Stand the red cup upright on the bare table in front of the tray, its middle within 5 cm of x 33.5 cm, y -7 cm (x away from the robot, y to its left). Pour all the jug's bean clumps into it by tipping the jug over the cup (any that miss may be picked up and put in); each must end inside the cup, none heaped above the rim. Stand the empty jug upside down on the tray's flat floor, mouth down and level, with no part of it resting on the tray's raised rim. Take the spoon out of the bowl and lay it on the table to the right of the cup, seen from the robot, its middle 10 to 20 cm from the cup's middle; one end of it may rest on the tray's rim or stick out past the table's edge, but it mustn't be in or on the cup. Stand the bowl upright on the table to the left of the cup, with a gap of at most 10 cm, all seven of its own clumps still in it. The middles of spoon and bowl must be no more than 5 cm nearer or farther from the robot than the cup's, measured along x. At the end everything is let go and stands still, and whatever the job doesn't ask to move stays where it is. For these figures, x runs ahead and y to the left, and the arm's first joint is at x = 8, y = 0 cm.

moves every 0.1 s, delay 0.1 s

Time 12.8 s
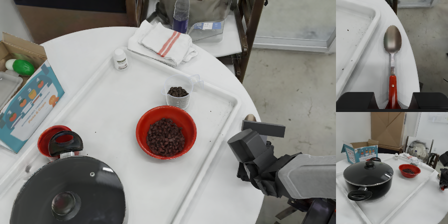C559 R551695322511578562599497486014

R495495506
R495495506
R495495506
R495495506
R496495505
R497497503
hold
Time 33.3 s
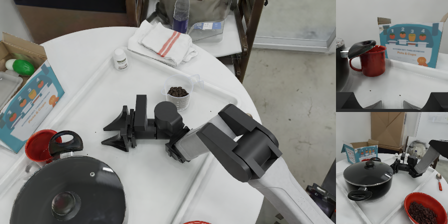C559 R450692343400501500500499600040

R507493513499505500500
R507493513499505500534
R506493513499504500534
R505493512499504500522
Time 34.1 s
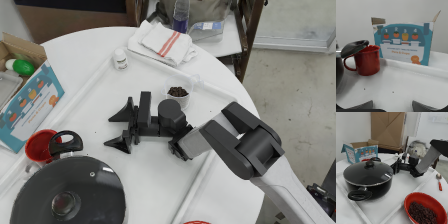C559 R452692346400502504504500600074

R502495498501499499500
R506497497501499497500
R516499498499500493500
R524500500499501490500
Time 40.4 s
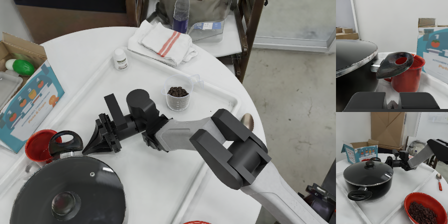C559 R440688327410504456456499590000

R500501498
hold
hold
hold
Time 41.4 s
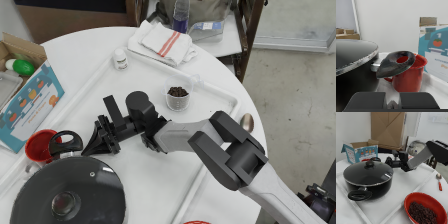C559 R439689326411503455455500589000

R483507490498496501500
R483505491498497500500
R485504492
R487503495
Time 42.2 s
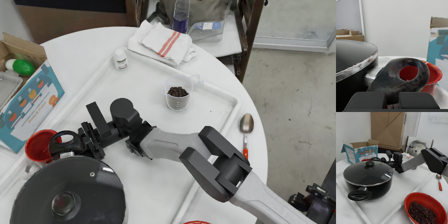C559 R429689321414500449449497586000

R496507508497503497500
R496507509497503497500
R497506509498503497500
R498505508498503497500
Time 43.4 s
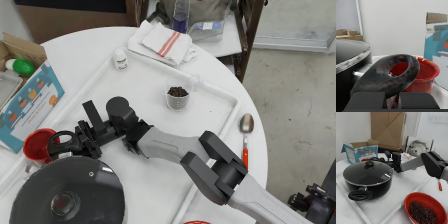C559 R427691322414500450450500586000

hold
hold
hold
hold
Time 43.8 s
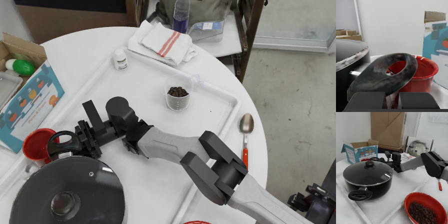C559 R427691323413501451451501587000

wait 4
R500498501500501500500
R499498502
R497498504500503500500
R496498504500504500500
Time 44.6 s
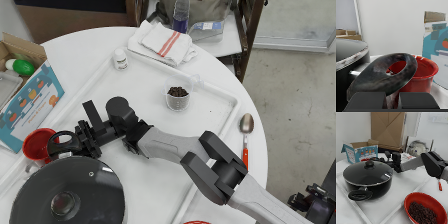C559 R426691323413501451451500587000

R496498505500505500500
R495498506500506500500
R495498507500506500500
R495497507500506500500
R496497508500506501500
R496497508500506501500
R496497508500506501500
R495497507500506501500
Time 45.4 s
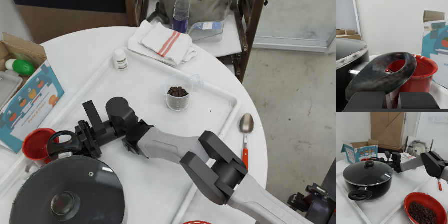C559 R426692323413501451451501587000

R496497507500506500500
R496497507500506500500
R496497507500505500500
R496496507500505500500
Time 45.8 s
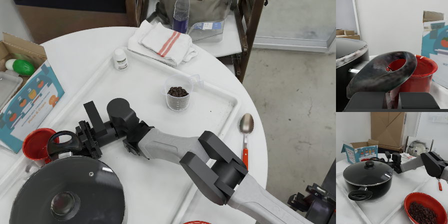C559 R426692323412500452452500588000

R496496507500505500500
R496496507500505500500
R496496508500505500500
R496495509500506500500
R496494511500507500500
R497494513500508500500
R497493515500510500500
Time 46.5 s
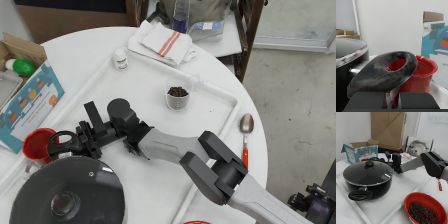C559 R426692323412500453453500588000

R498492517500511499500
R498492518500511499500
R498491520500511500500
R499491522500511500500
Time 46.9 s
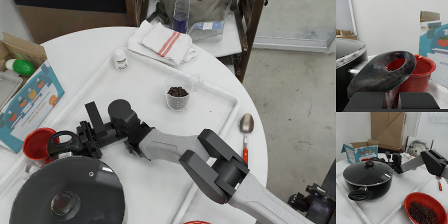C559 R427692324410501456456501590000

R499490525500512500500
R500490527500513500500
R500490530500513500500
R500490532501514500500
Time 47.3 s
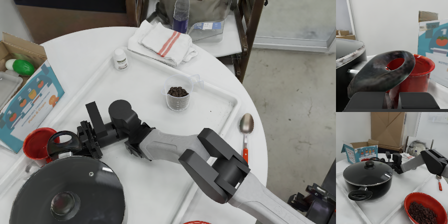C559 R427692324410501457457501590000

R500490535501515501500
R501490537501516501500
R501490538501516501500
R502490537501516500500
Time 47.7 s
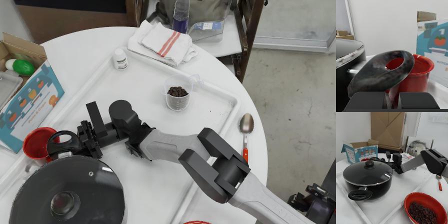C559 R427692325409501459459501591000

R502490537500515500500
R502490535500514500500
R502490534501513500500
R501490531501512501500
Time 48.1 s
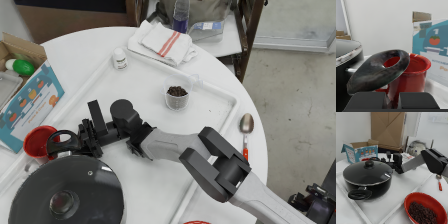C559 R427692327407501462462501593000

R500490527501511501500
R499490522501509501500
R500490512501504501500
R501491503
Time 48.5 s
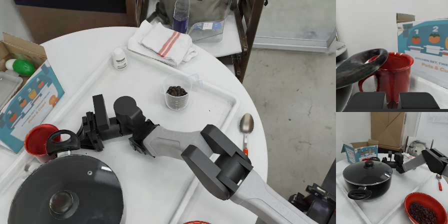C559 R427692334404501474474501597000

R501491498501497500500
R500491496501496500500
R500491496501497501500
R500492497501497501500
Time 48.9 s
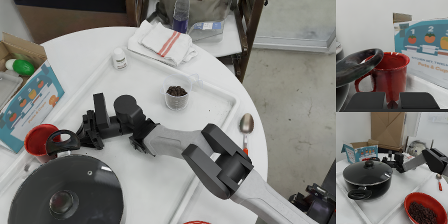C559 R427692336403502475475501597000

R500494497
R501498498
hold
hold
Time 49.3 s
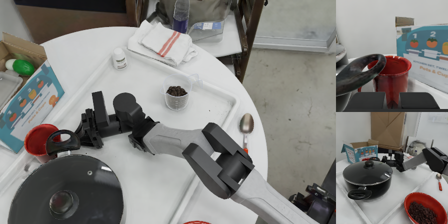C559 R427689335404501473473500596000

hold
hold
R502500498500498500500
R504499495500496500500
R509497491500492501500
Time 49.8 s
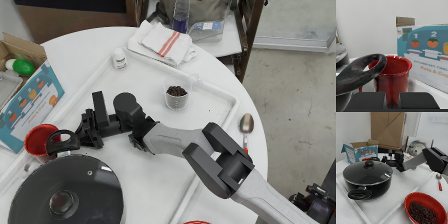C559 R427689335404501472472500596000

R513495489499489501500
R517493485499486501514
R519491483500484502507
R517491480500484502512
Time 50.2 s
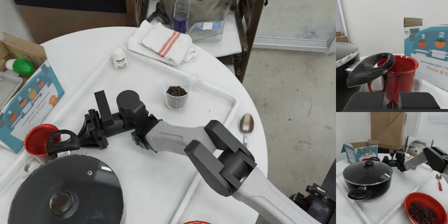C559 R431689332407501462462501593007

R514491479500484502500
R510493479499486501517
R508496481499488501500
R505497486499492500506
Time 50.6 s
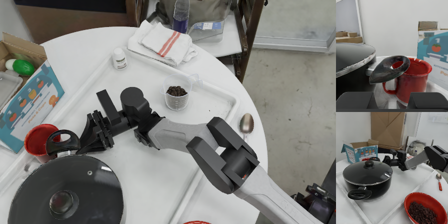C559 R435687327413500450450500587017

R502498490499495501500
R501498493
R500499495
R499500496
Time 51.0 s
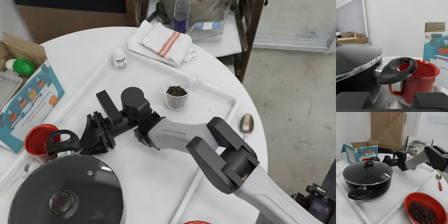C559 R436686325416499446446500584019

R499501496
R499502497
R499502497
R499503498
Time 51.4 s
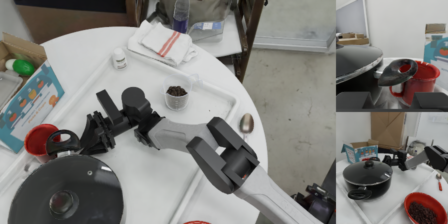C559 R436685325416498445445500584019

R500503499
R500504499
R500504500
R500504500
R500504500
R500504500
R500504500
R500504500
R500504500
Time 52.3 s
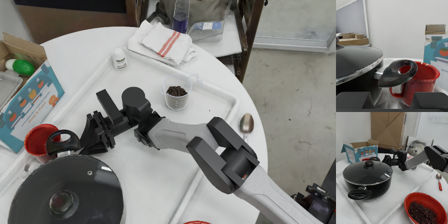C559 R436684325416498445445500584019

R501505499
R501505499
R501505499
R501505499
R501505499
R501505499
R501505499
R501505499
R501503499
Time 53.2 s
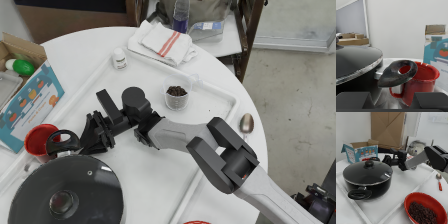C559 R436685325416498445445500584019

R501502499
hold
hold
hold
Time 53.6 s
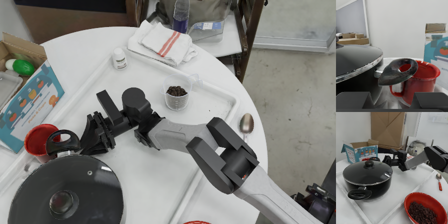C559 R436685325416498445445500584019

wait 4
R497497500502500501500
R496496500503501503500
R491497496504501505500
R488497493505501507500
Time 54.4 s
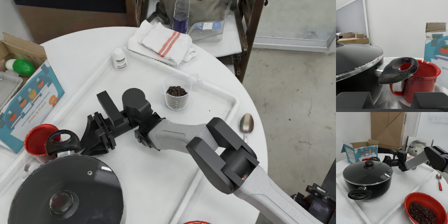C559 R436686325416498445445500584019

R484500490505501508500
R482502488505501508500
R482499490504501506500
R484496493503501505500
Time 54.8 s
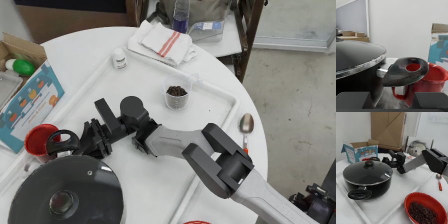C559 R433688321417496445445494583019

R486491497503501504500
R487490500502502504500
R490493501502502503500
R492495500
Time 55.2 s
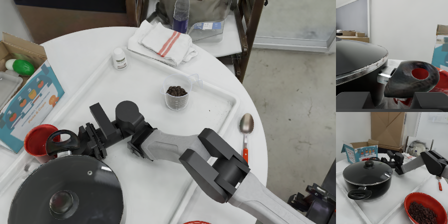C559 R430688319417495444445491583019

R494497500
R495498500
R495498500
R495498500
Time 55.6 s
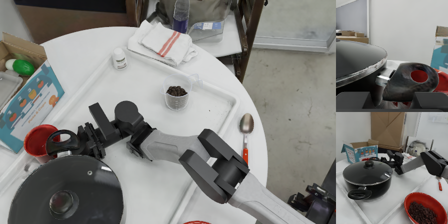C559 R430687319417494445445490583019

R496498500500500501481
R497498500500500500481
R499499500500500500492
hold
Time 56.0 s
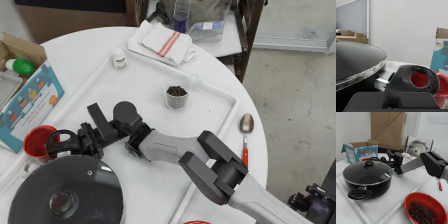C559 R428687319417494445446489583000

hold
hold
hold
hold
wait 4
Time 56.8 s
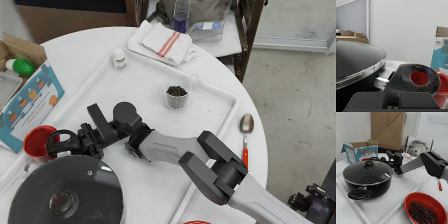C559 R428687319417494445446490583000

R500498501
R499497501
R499497500
R501498501500500500500
R502498502500500499500
R506500505499501497500
R508501507498502495500
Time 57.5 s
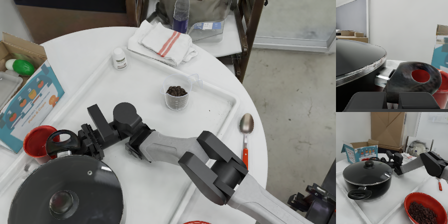C559 R429689319417495445446491584000

R506499510498504494500
R502498514497506494500
R496498515497507494500
R491500515497508494500
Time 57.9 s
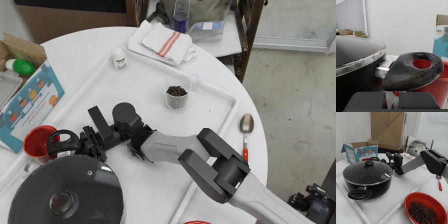C559 R430691319415499447447498585000

R488498515498508496500
R487498514499507497500
R489498511500505499500
R491503509500503500500
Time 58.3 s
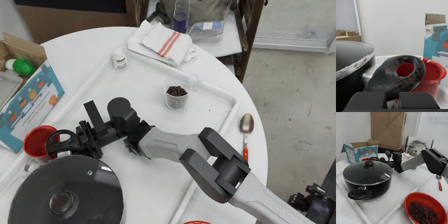C559 R427689322412500452452500588000

R496511507499503499500
R498515507498503498500
R500515510498505498500
R500514511498505498500
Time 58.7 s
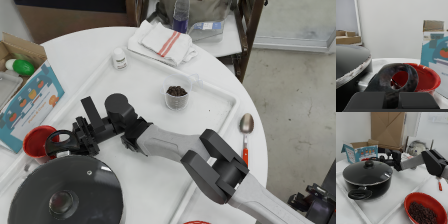C559 R426687323413500451451498587000

R501514513498506498500
R502513516498507498500
R502513518498508498500
R503513520498509498500
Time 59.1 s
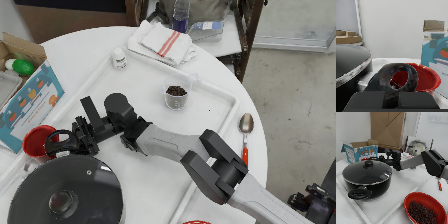C559 R426687323413499451451498587000

R504513522498509498500
R504513524498510498500
R504513526498511498500
R504513526498511498500
R503513525498511498500
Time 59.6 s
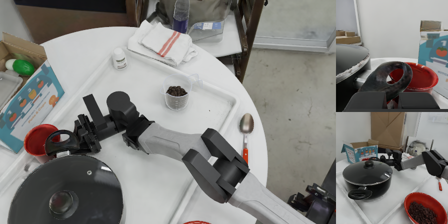C559 R427687326412500452452498588000

R502513523498511498500
R501513523498511498500
R501513525498512498500
R501513526498512498500
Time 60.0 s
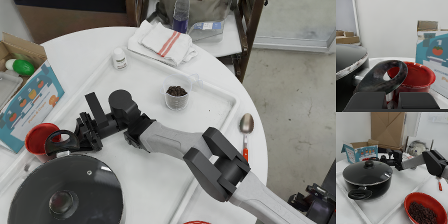C559 R427687327412500453453498588000

R501512527498512498500
R501512527498512498500
R501513525499512498500
R500514522499512498500
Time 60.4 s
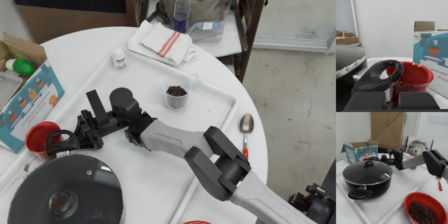C559 R428687329411500454454499589000

R499514519499511499500
R498514516499510499500
R497513515499510499500
R497514514499509499500
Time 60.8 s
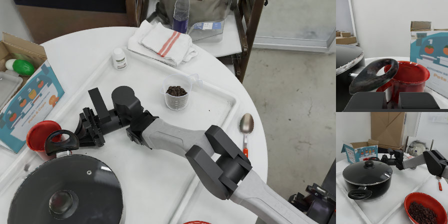C559 R428687331411500455455499589000

R497514515499509499500
R497513514499509499500
R497513514499509498500
R497513513499509498500
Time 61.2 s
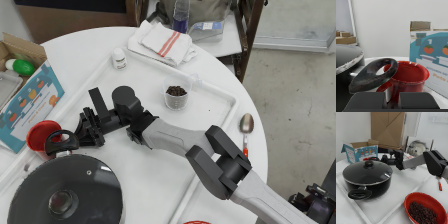C559 R428687331410500456456499590000

R497513513499509498500
R498513513499509499500
R498512512500509499500
R499512511500508499500
R500511510500508499500
R501507508500506500500
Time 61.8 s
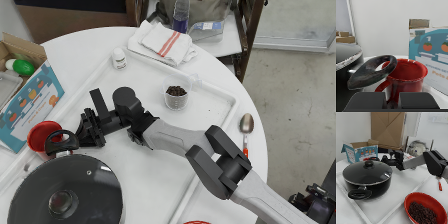C559 R429689332409500457457500591000

R503503504501504501500
R503494503502502503514
R504490503502502503505
R508488504502503502506
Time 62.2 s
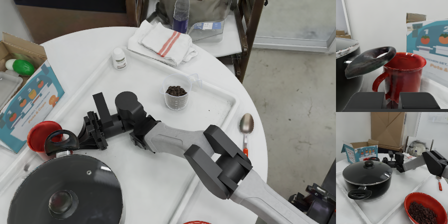C559 R429692332408501460460500592006

R511486507502505502500
R515482509501506502509
R518478513502508503507
R518477510502510503518
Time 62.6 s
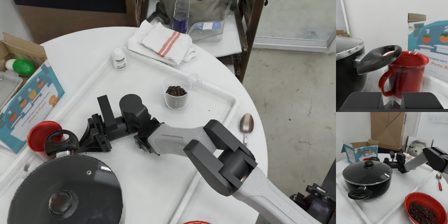C559 R433692331407502463463501593006

R516475507502511504514
R511475502503510504519
R507475499503508504509
R503475499503505504511
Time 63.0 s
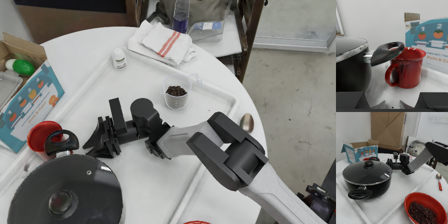C559 R439692330404504471471503596031

R500476499503504504500
R497476502503502505500
R496476503503501505500
R494475503503501505500
